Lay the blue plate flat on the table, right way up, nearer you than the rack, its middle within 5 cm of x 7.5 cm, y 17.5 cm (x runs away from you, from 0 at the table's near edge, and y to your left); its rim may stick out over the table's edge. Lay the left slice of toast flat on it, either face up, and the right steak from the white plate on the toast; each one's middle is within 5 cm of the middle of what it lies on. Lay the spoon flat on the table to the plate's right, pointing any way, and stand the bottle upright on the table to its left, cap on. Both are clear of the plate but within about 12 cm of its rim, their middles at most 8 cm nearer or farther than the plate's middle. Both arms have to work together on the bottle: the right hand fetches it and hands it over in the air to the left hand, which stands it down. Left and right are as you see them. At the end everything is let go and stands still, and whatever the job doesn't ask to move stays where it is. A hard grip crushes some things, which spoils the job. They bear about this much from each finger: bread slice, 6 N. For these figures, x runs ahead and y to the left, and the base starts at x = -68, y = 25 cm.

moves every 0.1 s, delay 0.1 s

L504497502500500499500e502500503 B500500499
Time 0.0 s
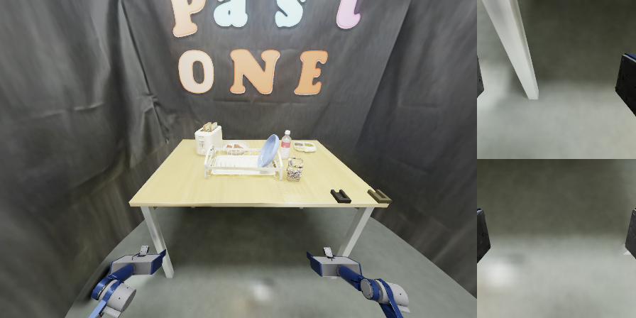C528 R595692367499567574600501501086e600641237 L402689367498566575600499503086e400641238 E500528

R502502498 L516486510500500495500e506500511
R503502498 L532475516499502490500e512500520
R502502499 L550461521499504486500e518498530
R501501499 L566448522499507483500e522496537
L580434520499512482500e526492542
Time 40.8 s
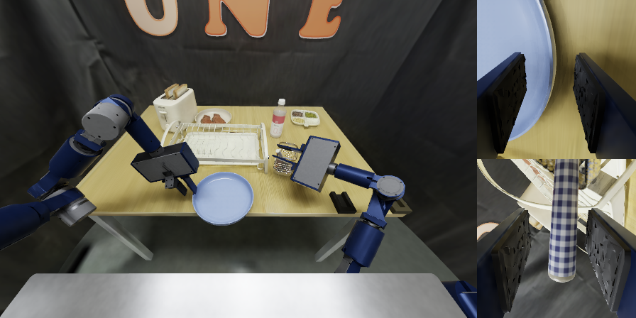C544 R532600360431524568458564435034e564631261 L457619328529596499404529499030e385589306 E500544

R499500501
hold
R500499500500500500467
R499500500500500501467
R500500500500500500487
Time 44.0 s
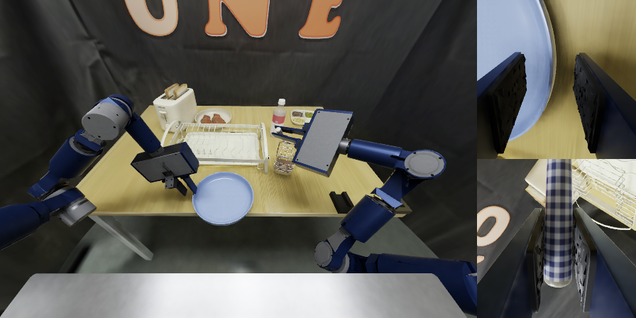C544 R526573353431524568458564436014e559619278 L457619328529596499404529499030e385589305 E500544

hold
hold
R499499499502499499490e503501500
R496500496507494494490e513504503
R493502491513489487490e526506506
R492504486518485481490e537507508
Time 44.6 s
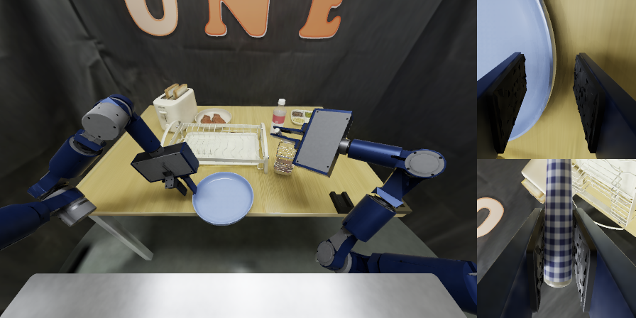C544 R524573350427524565471574440014e566620280 L457619328529596499404529499030e385589306 E500544

R491508480522480478490e547506510
R493515476523477476490e556505509
R498521472522475475490e562500508
R503525468521474476490e565495506
R509527467520473478490e565491502
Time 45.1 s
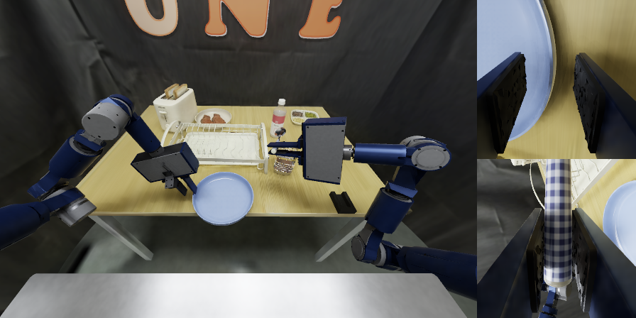C544 R521582336416536541529593478014e593621284 L457619328529596499404529499030e385589306 E500544

R516527467517474480490e562486500
R520524469513476484490e557482498
R521520472509479487490e550481496
R520515478506484490490e541481495
R516510484505488494490e530485495
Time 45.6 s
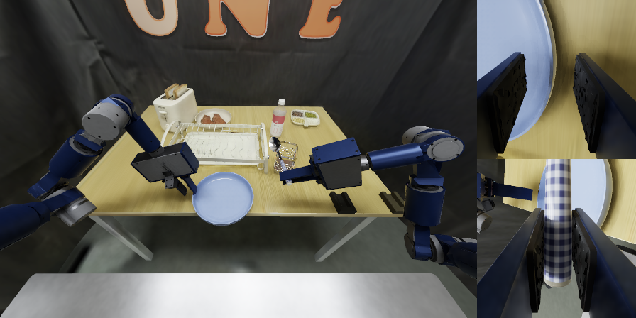C544 R530594320417553515555581519014e620614283 L457619328529596499404529499030e385589306 E500544

R510505490503493497490e517492496
R504502497e506496499
hold
hold
hold
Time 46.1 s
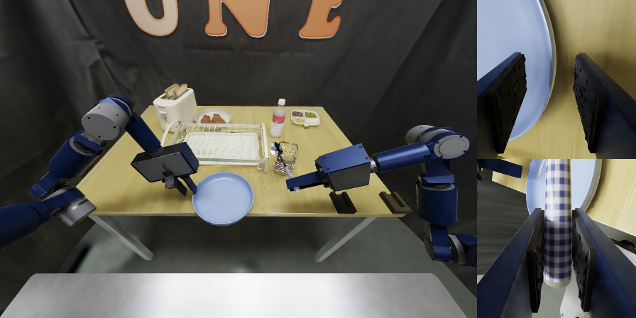C544 R533595317417555511556579525014e627610282 L457619328529596499404529499030e385589306 E500544

hold
R500500500500499499490e500498502
R498502500499495499490e500494505
R497504500499491498490e500490508
R497507501499488497490e500486512
R497511501498485496490e500482515
R499515501498483495490e500478517
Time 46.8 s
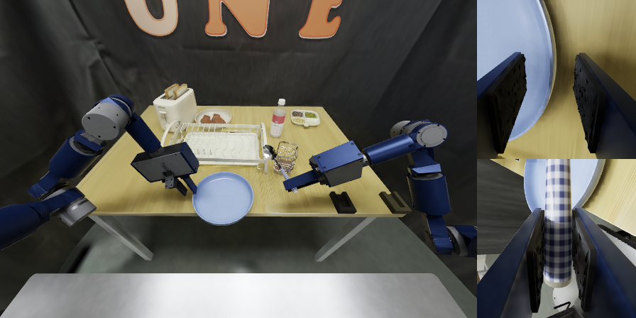C544 R531598317419558497554578532014e627605286 L457619328529596499404529499030e385589306 E500544

R501517503498483495490e501475517
R505521504497484494490e501473516
R510523506497485494490e501472515
R514523507498486494490e502472513
R517522508498489494490e502473511
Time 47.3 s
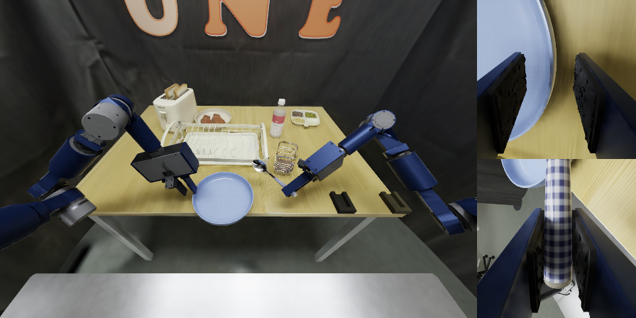C544 R534609320430565471550574546014e628593294 L457619328529596499404529499030e385589306 E500544

R519520509498492495490e502476509
R519517508499494495490e502480506
R516511507499496496490e501484505
R510506504499498498490e501490503
R504502501e501496501
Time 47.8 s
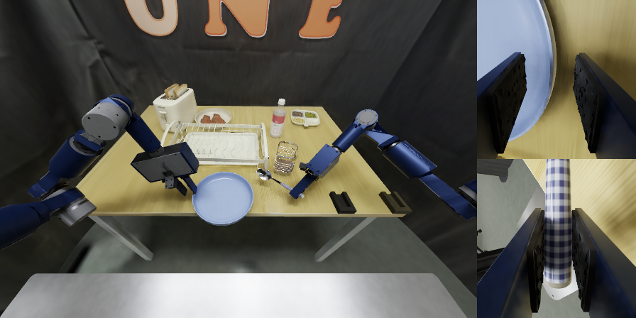C544 R543618324439569461549571550014e629582297 L457619328529596499404529499030e385589306 E500544

hold
hold
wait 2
R500504500
R500507500
R500505500
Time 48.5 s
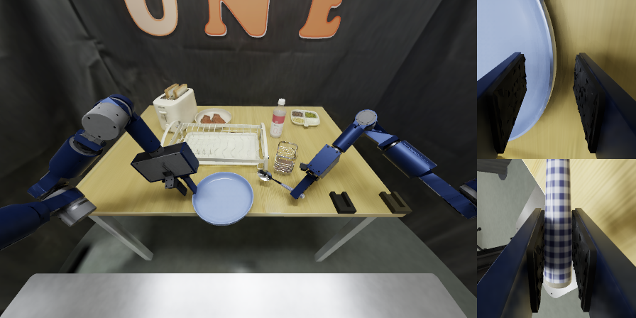C544 R544619324440570461549571551014e629581297 L457619328529596499404529499030e385589306 E500544

R500505500
R500506500
R500505500
R500505501
R500505500
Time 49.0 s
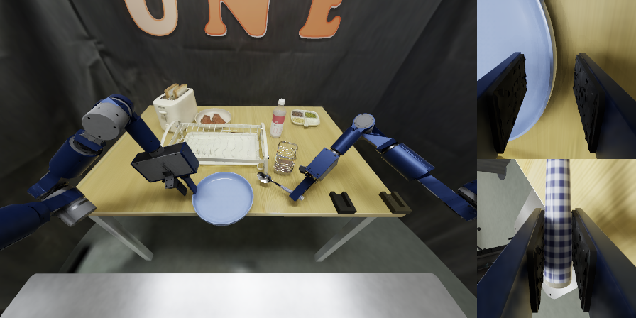C544 R544622324440570461549571551014e629583297 L457619328529596499404529499030e385589306 E500544

R501504500
R500503500
R500504500
R500504500
R500503500
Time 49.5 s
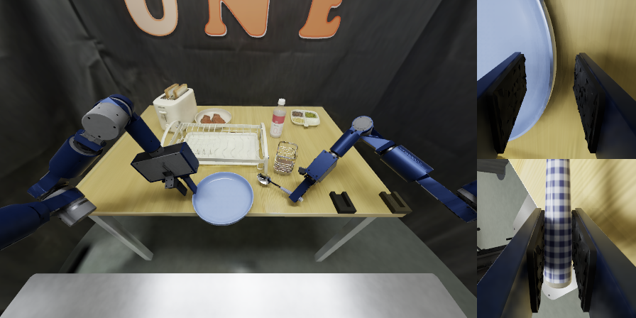C544 R544624324440570461549571551014e629584297 L457619328529596499404529499030e385589306 E500544

R500503500
R500504500
R500504500
R501504500
R501504500
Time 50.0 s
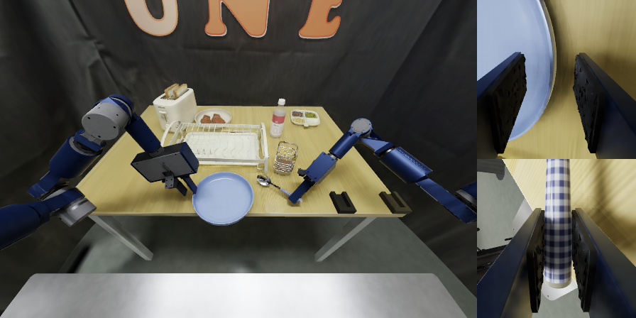C544 R544626324440570461549571551014e629584296 L457619328529596499404529499030e385589306 E500544

R500502500
hold
hold
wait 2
R500500500500500500514
R500500500500500500513
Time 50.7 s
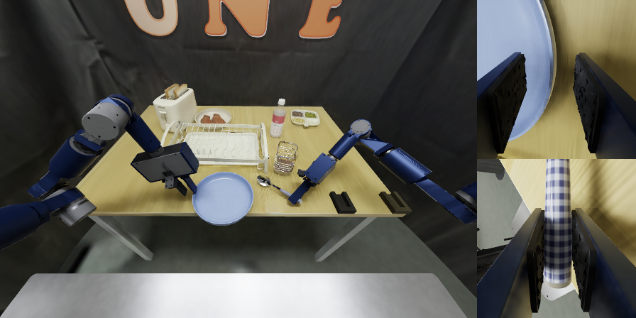C544 R544627324440570461549571551018e629585296 L457619328529596499404529499030e385589306 E500544

R500499500
hold
R502493501500500500514
R503488502500500500514
R503487503500500500523
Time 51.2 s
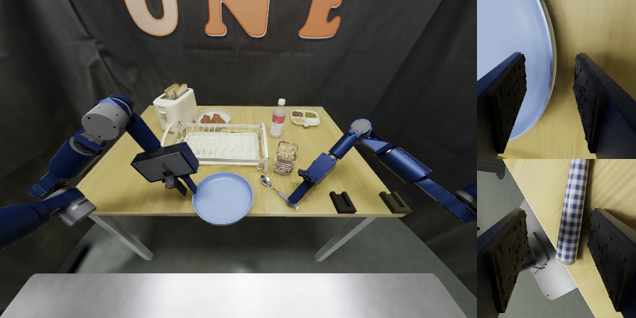C544 R544625324440569460549571551039e629584297 L457619328529596499404529499030e385589306 E500544

R504487503500500500519
R504486502500500500505
R502490501
R502491502
R503490502
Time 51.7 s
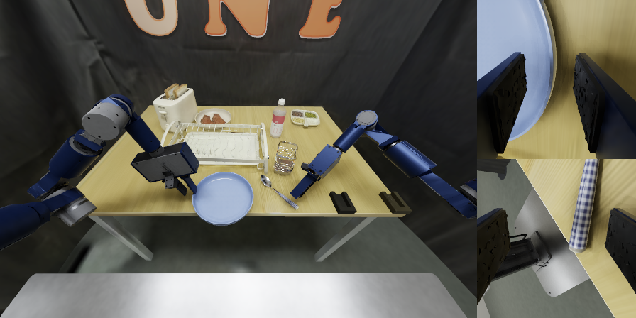C544 R546619325440570460549571551060e629581298 L457619328529596499404529499030e385589306 E500544

R502494501
hold
hold
hold
L502498502500499499500e501501500
L507493509501494497500e504501501
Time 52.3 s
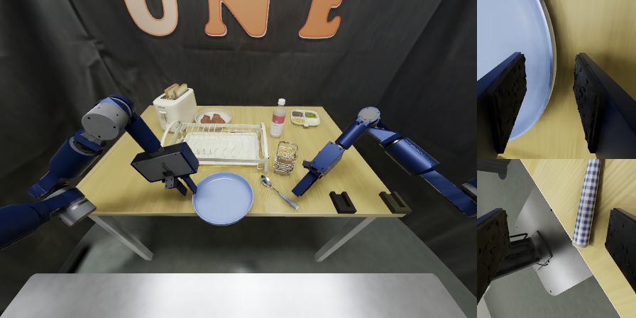C544 R546617325440570460549571551060e629580298 L457619328529596499404529499030e385589306 E500544

L513485517501488494500e509500502
L518478524501482492500e514500503
L521472530501478490500e519500504
L522466534500475487500e522500504
L522462536498472484500e525500503
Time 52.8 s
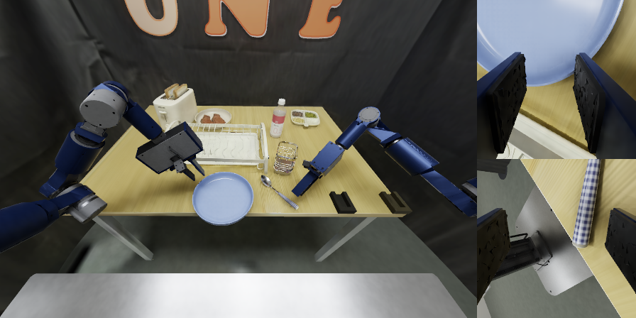C544 R546617325440570460549571551060e629580298 L465608340541591512415542469030e392589307 E500544

L522460536496470482500e527499503
L520459535493470481500e529497503
L516459534492471480500e530496502
L513462531490471480500e529496501
L511466528488473480500e528496500
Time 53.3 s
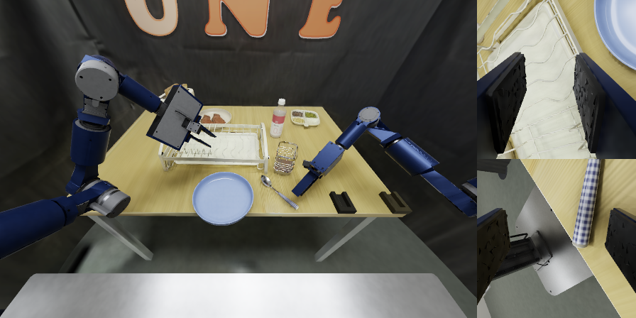C544 R546617325440570460549571551060e629580298 L475585362558574533472556423030e408588308 E500544

L509470524488476481500e527496499
L506476520488479483500e525496498
L505481517489482485500e521497497
L504486513491485488500e517497497
L503491509493490491500e512498498
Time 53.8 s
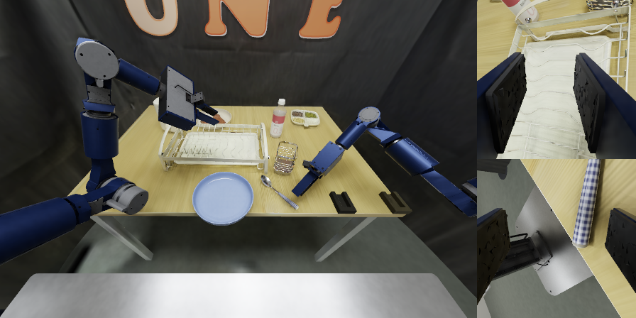C544 R546617325440570460549571551060e629580298 L478573373564563543521539410030e419586307 E500544

L502495505496495495500e507499499
L501498501e503500499
hold
hold
hold
